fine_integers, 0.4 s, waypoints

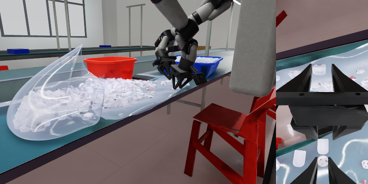R 321 -122 50, -59 21 -78, 34 94 0, 16. L 272 -99 19, 34 -11 -93, 33 94 1, 30. Camera -100 601 213, 62 -73 -27, -76 -65 0
32095,-12164,5019,-4237,-24396,-1490,1567,27223,-9913,1919,4665,27361,-768,3037

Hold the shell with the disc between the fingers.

32129,-12180,4999,-4229,-24395,-1534,1122,27195,-10309,1883,4714,27231,-928,3084
